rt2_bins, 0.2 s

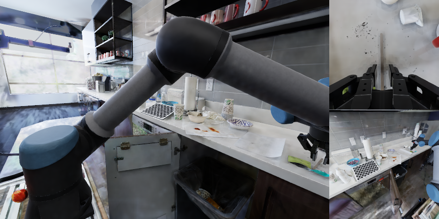R 748 -453 32, 41 -6 -91, -15 -99 0, 21. Camera 18 -424 294, 63 75 -22, 77 -64 3

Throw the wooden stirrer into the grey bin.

0 128 128 127 128 128 128 192
